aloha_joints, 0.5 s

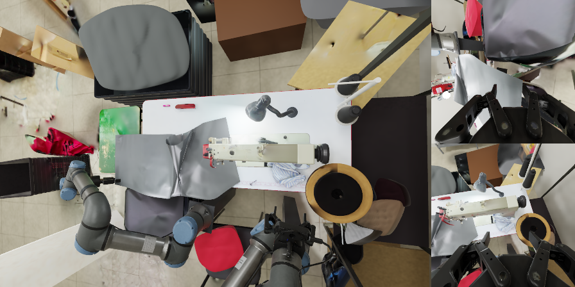R joints 60 -144 114 -85 -76 -27, 266 -191 415, 47 -1 -88, -2 -100 0, 87. L joints 165 -35 58 -70 -106 -107, 105 862 -5, 10 -71 -70, -9 69 -72, 62. Camera 484 -134 1175, -3 29 -96, 14 -95 -29
[2.878, -0.606, 1.010, -1.218, -1.850, -1.875, 0.70, 1.042, -2.513, 1.994, -1.487, -1.326, -0.474, 1.00]

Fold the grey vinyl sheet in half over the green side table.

[2.872, -0.657, 1.053, -1.221, -1.852, -1.882, 0.60, 1.042, -2.513, 1.994, -1.487, -1.326, -0.474, 1.00]
